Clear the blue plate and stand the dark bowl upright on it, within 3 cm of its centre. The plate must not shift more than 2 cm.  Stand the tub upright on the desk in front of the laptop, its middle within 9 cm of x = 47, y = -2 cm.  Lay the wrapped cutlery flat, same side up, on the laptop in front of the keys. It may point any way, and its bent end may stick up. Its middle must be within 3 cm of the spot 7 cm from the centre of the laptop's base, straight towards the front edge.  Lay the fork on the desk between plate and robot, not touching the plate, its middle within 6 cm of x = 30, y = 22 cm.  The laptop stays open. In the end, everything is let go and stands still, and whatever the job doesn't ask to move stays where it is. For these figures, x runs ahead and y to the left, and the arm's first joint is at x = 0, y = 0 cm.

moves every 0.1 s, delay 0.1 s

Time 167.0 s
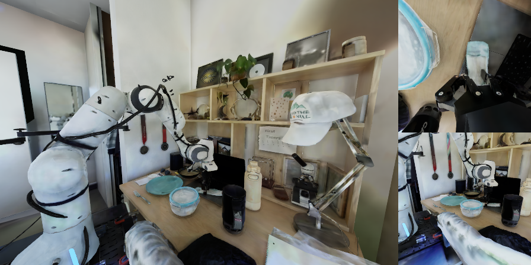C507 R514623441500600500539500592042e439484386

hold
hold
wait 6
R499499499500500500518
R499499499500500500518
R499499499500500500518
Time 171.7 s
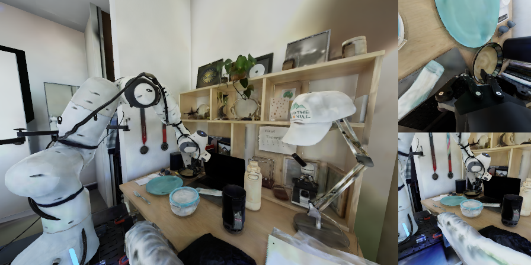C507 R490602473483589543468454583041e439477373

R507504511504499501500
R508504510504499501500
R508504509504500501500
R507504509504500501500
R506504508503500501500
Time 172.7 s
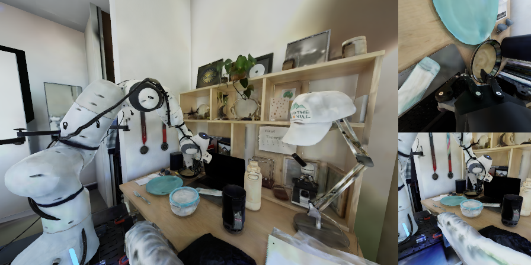C507 R492603476481587546468450580041e442480374

R499498499
R498498498
R498498498
R498498498
R498499498
R499499498
R499499498
R496510504
R494522510
R492531515
R492538517
R495536516
R499531515
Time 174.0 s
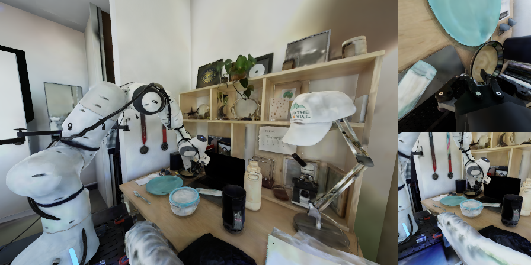C507 R488610480482587546467450580041e443482377

R504521512
R507514509
R507509506
R507507504
R505507504
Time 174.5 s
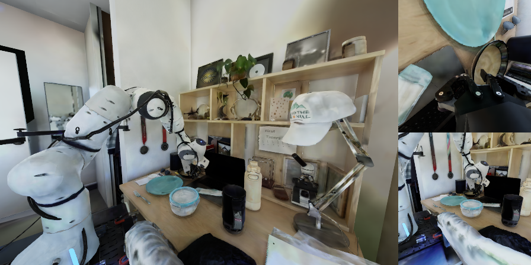C507 R488614482482587547468450580041e446486379

R505507504
R504507503500500500460
R503506503500500500460
R502504501500500500461
R501502500500499500471
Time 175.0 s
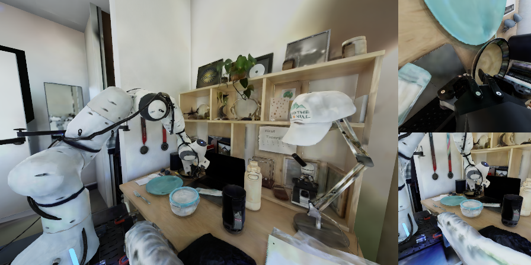C507 R489616482481586547469450581021e446487380

R500500500499499500480
R500499499499499500489
R499499499499500500491
R499499498500500500491
R499499498500500500491
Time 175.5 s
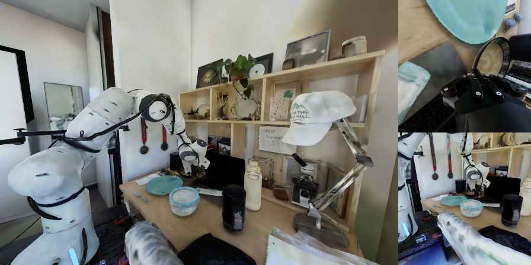C507 R490616483482587547468450580010e446487380

R499499498
R499499498
R499499498
R499499498
R499487498
R499474498
R499460498
R498448498
R496453497
R495462496
R494474495
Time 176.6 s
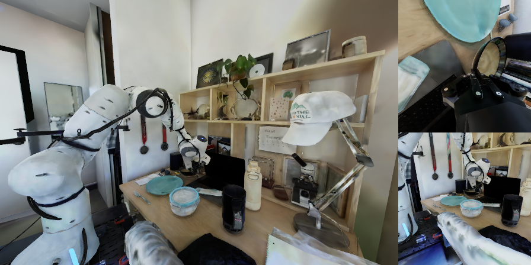C507 R491607484483587547466450580010e444484378

R494482495
R494486496
R496486497
R498488499
R499491500
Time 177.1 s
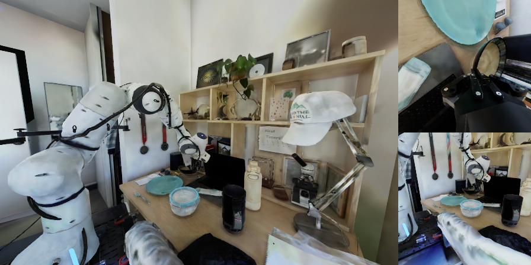C507 R490603482482587546467451581010e442481377

R499495501
R499499502
R499502502
R499502503
R500502503
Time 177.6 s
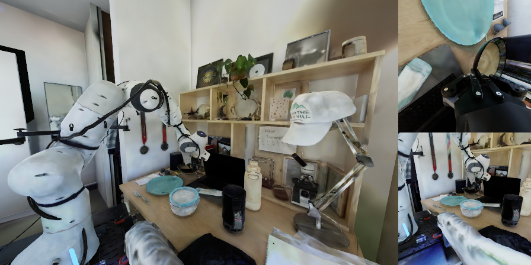C507 R489602482482587546467451581010e441480376

R501501503
R502501503
R502501503
R502502503
R501502503
R501502503
R495501497
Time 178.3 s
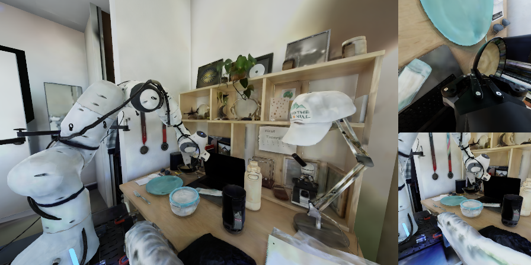C507 R489602482481587546468450581010e441479376

R488500491501500500491
R478500481502500500491
R469499471503499500491
R470497468
R468495463501499497491
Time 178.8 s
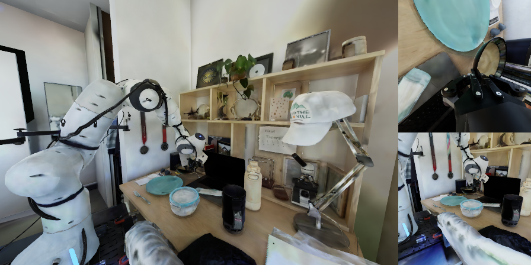C507 R482604479478584550471446579010e440478373

R466494461500499496491
R463494459500499496491
R472495465499499496491
R472496464498499496491
R471496463498499495491
